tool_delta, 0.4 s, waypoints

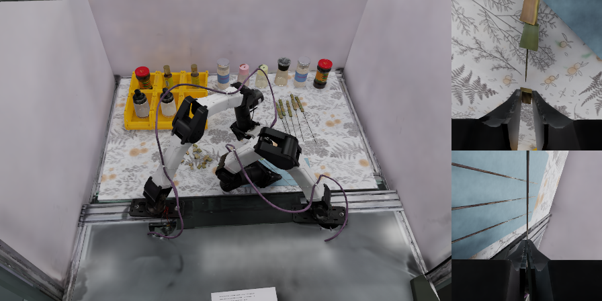R 201 1108 722, 75 43 51, 35 -90 26, 1. L 65 1095 900, 17 97 -19, -73 0 -69, 13. Camera 1155, 0 79 61, 100 0 0

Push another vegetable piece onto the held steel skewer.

R500500500500500500499 L521501506499499506497
